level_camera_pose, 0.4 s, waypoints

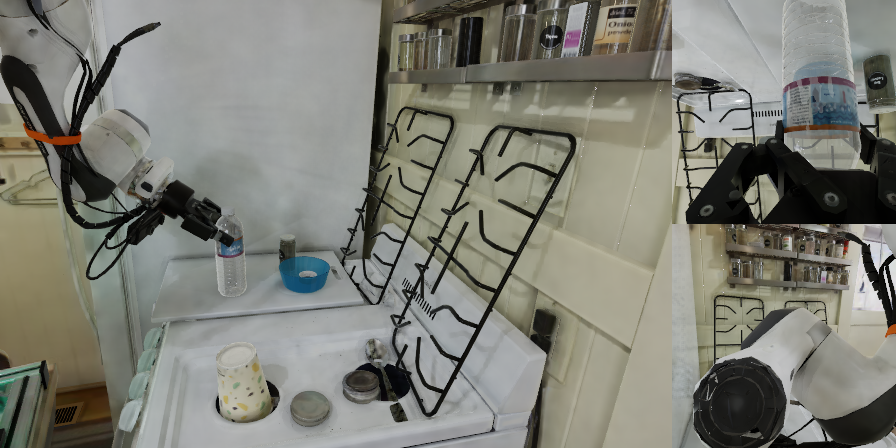R -208 315 824, 83 56 4, -4 -1 100, 63. Camera 488, 1 32 95, 100 -5 0
R448579456583556504496499600063

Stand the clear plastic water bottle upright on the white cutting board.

R448579455583556504496499600023
